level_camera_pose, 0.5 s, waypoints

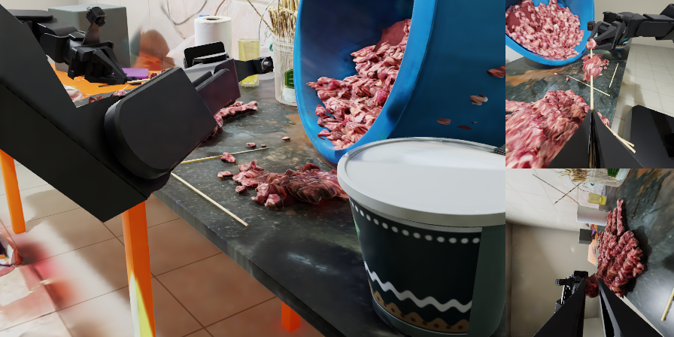R -90 218 976, -23 14 96, 18 98 -10, 18. L -257 253 1077, 80 35 -48, -51 0 -86, 3. Camera 389, 0 38 92, 100 0 0
R478555494477514596518598490018 L436563519580535452449500414003

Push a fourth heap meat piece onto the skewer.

R474555496477515596518598489005 L436563519581535452449500414000
